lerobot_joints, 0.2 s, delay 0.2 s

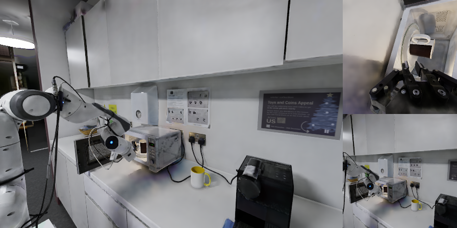R joints -8 1 15 -131 120 162 -42, 633 82 128, 77 37 -52, 47 23 85, 24. Camera -13 -704 541, 80 58 -13, 58 -81 -2
{"j1.pos": -7.8, "j2.pos": 1.2, "j3.pos": 15.2, "j4.pos": -130.8, "j5.pos": 120.3, "j6.pos": 161.5, "j7.pos": -42.0, "grip.pos": 27}

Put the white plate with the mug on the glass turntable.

{"j1.pos": -8.0, "j2.pos": 2.0, "j3.pos": 15.3, "j4.pos": -130.7, "j5.pos": 119.7, "j6.pos": 161.2, "j7.pos": -41.7, "grip.pos": 27}
